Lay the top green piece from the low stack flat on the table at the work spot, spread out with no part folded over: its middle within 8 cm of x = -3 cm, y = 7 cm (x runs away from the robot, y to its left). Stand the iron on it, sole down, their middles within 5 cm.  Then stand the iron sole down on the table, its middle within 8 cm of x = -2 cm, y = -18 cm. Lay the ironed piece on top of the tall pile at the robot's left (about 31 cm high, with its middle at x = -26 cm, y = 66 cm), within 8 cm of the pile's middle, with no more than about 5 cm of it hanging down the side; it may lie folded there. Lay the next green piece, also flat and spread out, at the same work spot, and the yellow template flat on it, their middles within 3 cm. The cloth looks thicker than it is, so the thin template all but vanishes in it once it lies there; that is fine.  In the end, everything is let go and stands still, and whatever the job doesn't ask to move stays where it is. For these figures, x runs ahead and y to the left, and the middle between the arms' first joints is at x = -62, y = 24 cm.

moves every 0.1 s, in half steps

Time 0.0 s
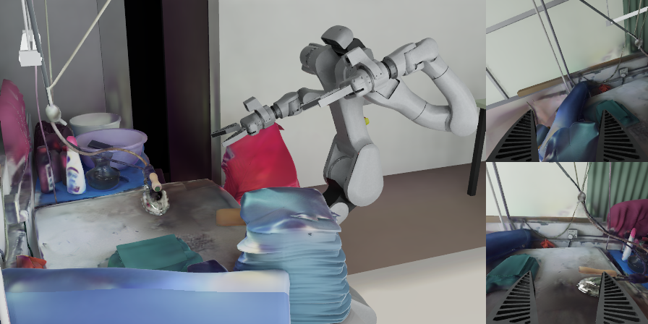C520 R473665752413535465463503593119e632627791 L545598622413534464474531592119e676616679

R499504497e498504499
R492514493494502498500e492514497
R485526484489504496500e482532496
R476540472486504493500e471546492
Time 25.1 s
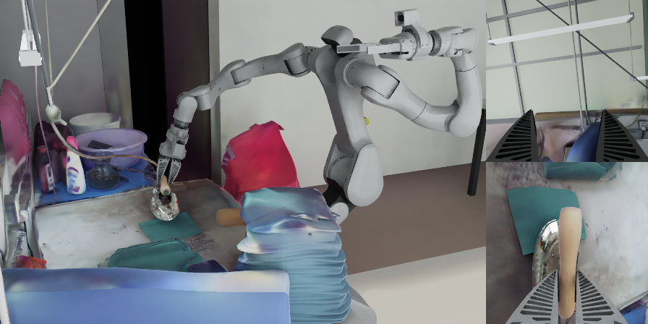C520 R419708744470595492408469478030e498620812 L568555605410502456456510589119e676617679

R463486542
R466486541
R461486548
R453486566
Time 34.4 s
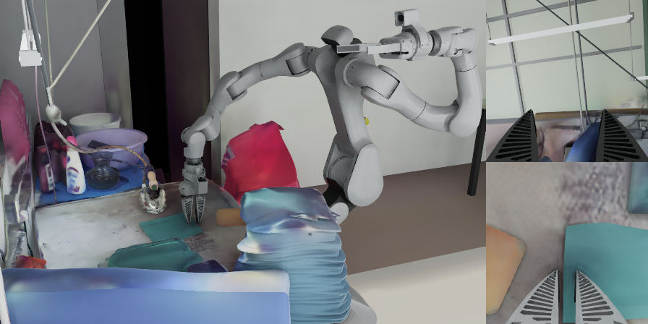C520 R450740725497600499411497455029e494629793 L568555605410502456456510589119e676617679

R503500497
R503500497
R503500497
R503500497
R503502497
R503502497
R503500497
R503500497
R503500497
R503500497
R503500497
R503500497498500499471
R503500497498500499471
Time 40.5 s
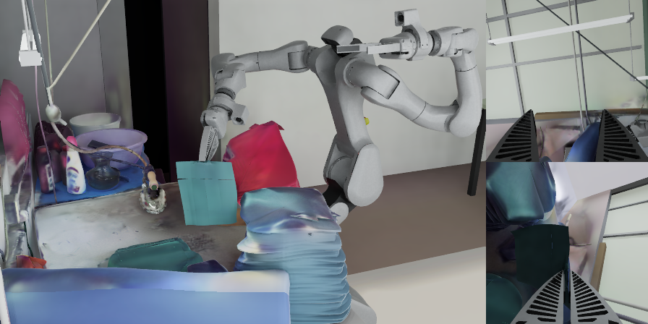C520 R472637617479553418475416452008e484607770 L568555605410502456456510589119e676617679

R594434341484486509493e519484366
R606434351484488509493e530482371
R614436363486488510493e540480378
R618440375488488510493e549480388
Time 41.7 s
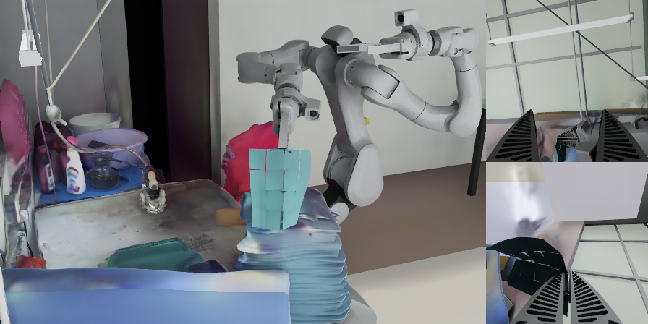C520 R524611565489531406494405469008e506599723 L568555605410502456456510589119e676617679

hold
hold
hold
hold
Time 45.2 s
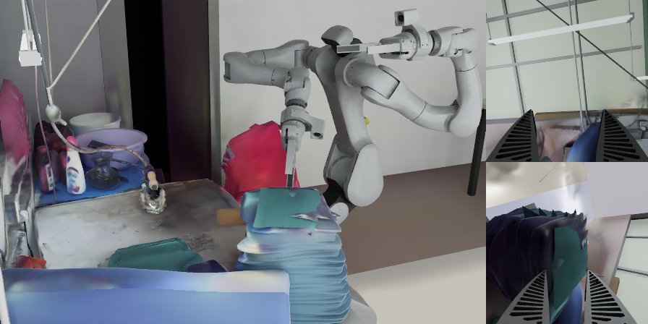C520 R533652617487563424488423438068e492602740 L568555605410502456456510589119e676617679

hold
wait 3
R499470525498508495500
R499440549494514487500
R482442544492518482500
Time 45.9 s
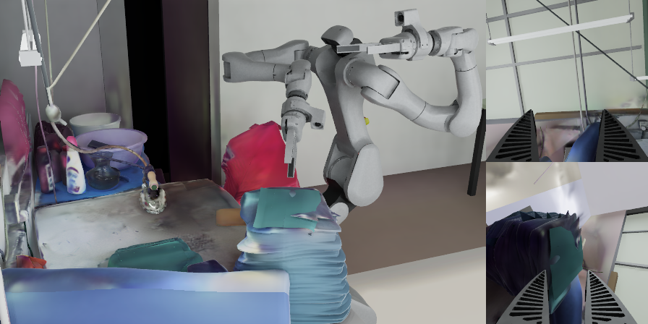C520 R533644622487562423480422441069e491601742 L568555605410502456456510589119e676617679

R463458531490522479500
R446458521488526481500
R434442516484528479500e478438526
R421432518483532477500e478462537
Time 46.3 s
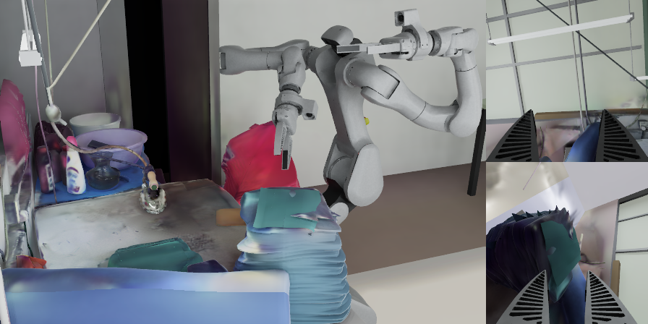C520 R526639627485560421462423449069e488597747 L568555605410502456456510589119e676617679

R418430519484532475500e480484542
R424440515485528477500
R435456515487524478500
R462482510494514487500
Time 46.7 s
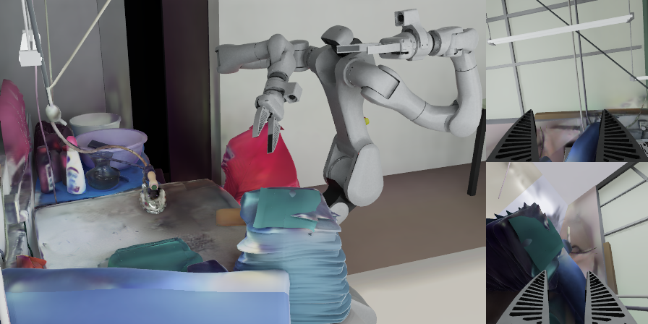C520 R513628630480555419442426464069e485597753 L568555605410502456456510589119e676617679

R484496503499506497500e497494508
Re497490503
R499492496
R501494496
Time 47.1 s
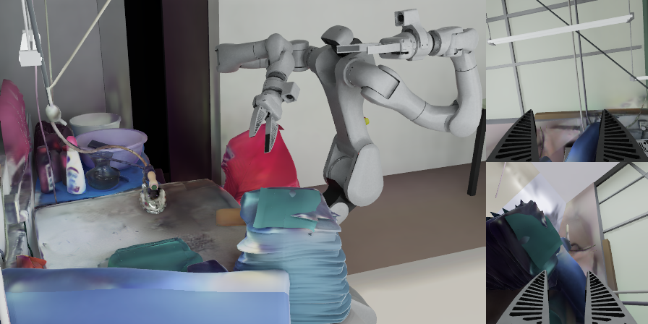C520 R512628631478555419441427465069e485596754 L568555605410502456456510589119e676617679

R501496496
R501496498
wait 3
R496500494498502495500e499506504
R484500479493508485500e502524505
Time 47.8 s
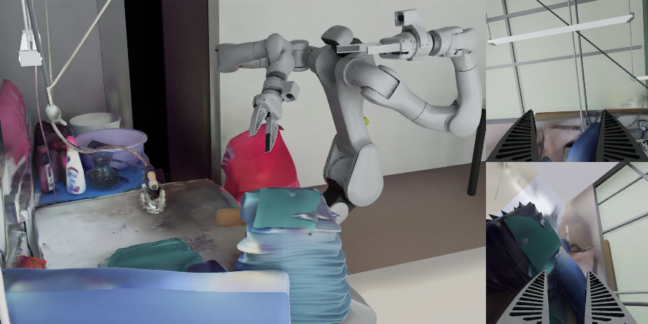C520 R511628629479554419439428467069e485597754 L568555605410502456456510589119e676617679

R459504460488518470500e506548507
R433512446482530455500e511570506
R400530442480540444500e518586509
R363556450478550437500e525600513
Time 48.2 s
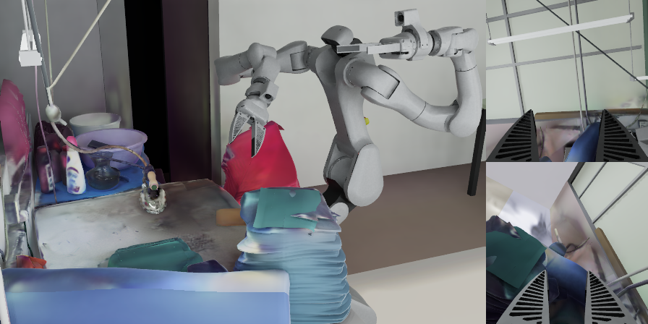C520 R495630618477550417415449493069e488610755 L568555605410502456456510589119e676617679

R327592473480562433500e534608519
R302638504484570432500e544610520
R294684544489576436500e551608525
R308726588495578438500e556602527
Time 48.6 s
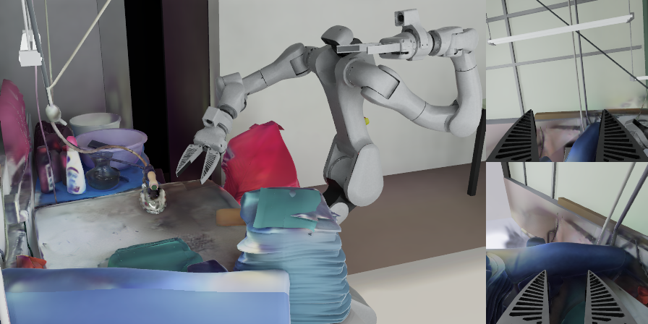C520 R455657621460554426410492543069e496630759 L568555605410502456456510589119e676617679

R336748623501578445500e560592528
R377750645508572454500e557578525
R419726647510560461500e551562523
R451680627510544472500e542546520
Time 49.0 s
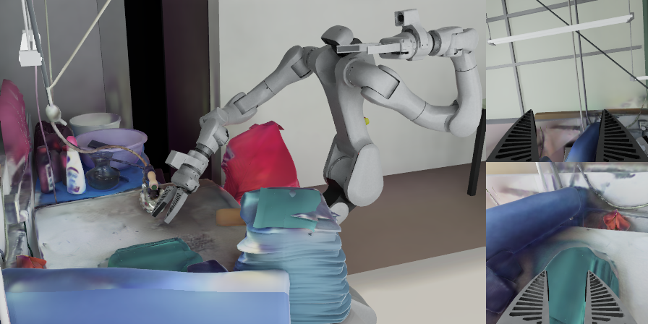C520 R431701647449571451440512579069e505644763 L568555605410502456456510589119e676617679

R480614584508526484500e527528512
R498550535503512492500e512512507
R501514509
R501506503
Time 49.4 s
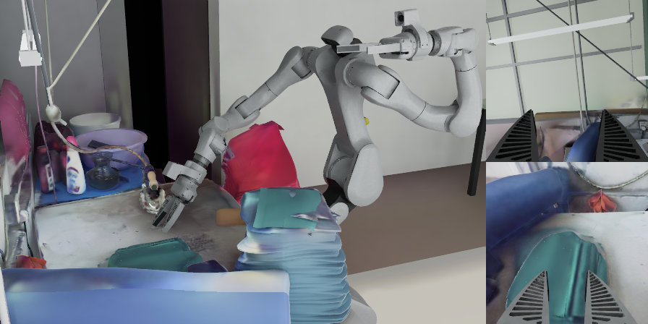C520 R429710654449574456448513584069e508647765 L568555605410502456456510589119e676617679

R501504503
R501504503
R501504503
R502504501
R502502501
hold
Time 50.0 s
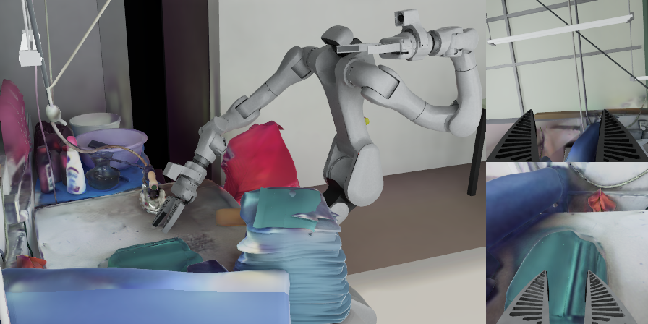C520 R429711655449574457448513584069e508647765 L568555605410502456456510589119e676617679

hold
hold
R494522493500500500461
R488540487500500500461
R487530489500500500481
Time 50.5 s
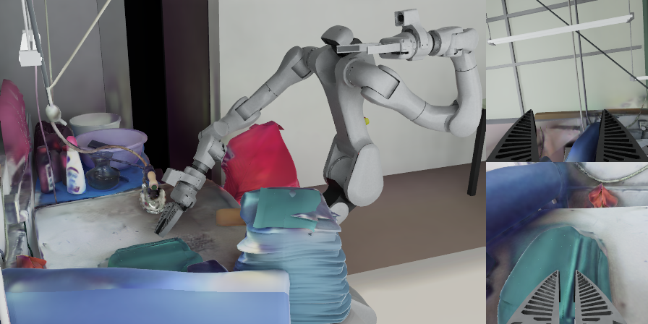C520 R429717654450575457448513584027e509647763 L568555605410502456456510589119e676617679

R487518489499500502505
R487520489
R490520488
R489514490
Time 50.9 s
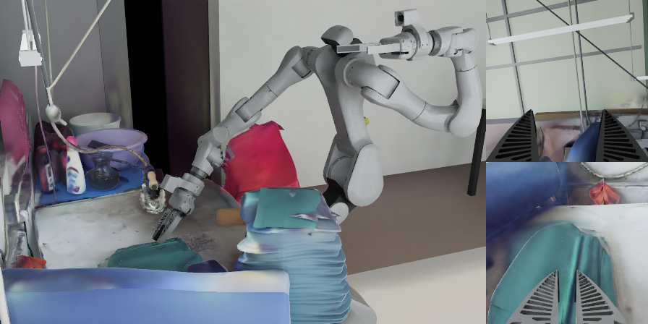C520 R427721653449575457448513584030e510647761 L568555605410502456456510589119e676617679

R491508490
R492502493
R493500495
R495502496
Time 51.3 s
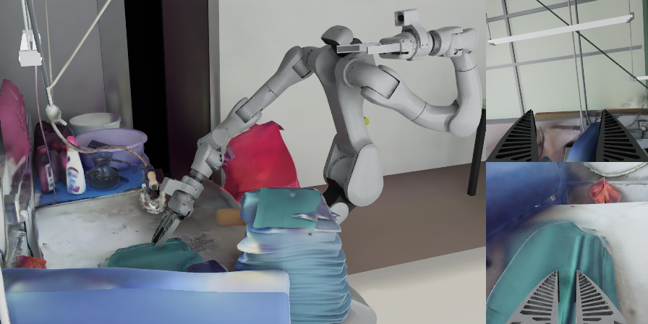C520 R426723652449575457448513584030e510647759 L568555605410502456456510589119e676617679

R495506496
R497504497
R499504497
R496504499
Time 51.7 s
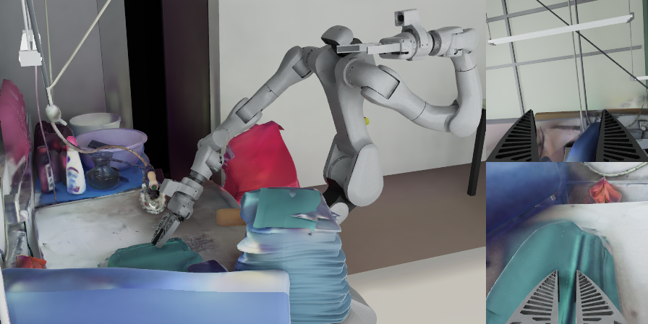C520 R426725652449575457448513584030e510647759 L568555605410502456456510589119e676617679

R498504499
R498504499
hold
hold
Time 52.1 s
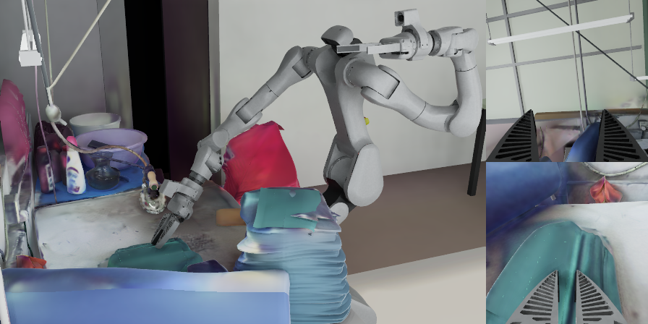C520 R426725651449574457448513584030e510647758 L568555605410502456456510589119e676617679

hold
hold
R500502500500500500471
R500502500500500500471
R503502497501498498489
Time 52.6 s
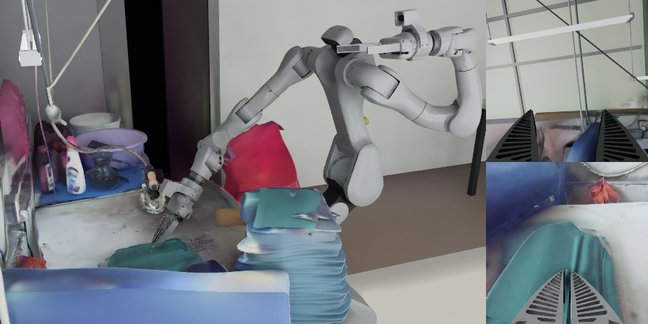C520 R425725652448574457448513585009e510647758 L568555605410502456456510589119e676617679

R503502497501498498492
R503500499500498500492
R503500499500500500492
R502468529
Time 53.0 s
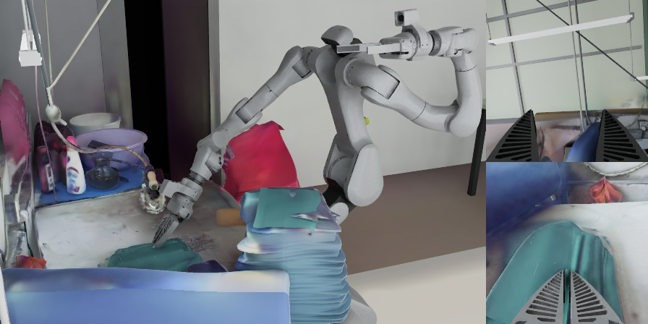C520 R426724652449575457448513584009e510647760 L568555605410502456456510589119e676617679

R501438560
R494456581
R493492583
R496508581
